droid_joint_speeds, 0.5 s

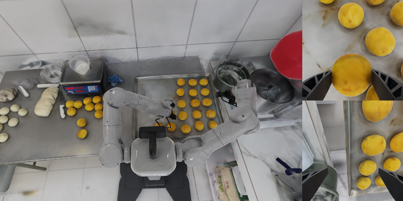R joints -123 37 76 -68 -68 -38 -39, 451 -544 134, 34 14 -93, -1 99 15, 89. L joints 154 89 -149 -107 -154 16 39, 342 -142 65, 29 -29 -91, -71 -70 0, 68. Camera -164 -6 1200, 49 1 -87, -3 -100 -2

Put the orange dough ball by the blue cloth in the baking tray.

[0.00, 0.00, 0.00, 0.00, 0.00, 0.00, 0.00, 0.00, 0.10, 0.05, 0.07, 0.04, 0.08, -0.06, -0.03, 0.27]
